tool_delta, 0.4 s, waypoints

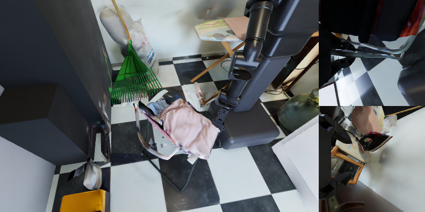R 1224 458 1252, -49 58 65, 78 -3 62, 94. L 362 1043 482, -24 86 -45, 86 -2 -51, 20. Camera 651, -1 81 59, 100 1 0

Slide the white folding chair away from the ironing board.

L501497500501500500524
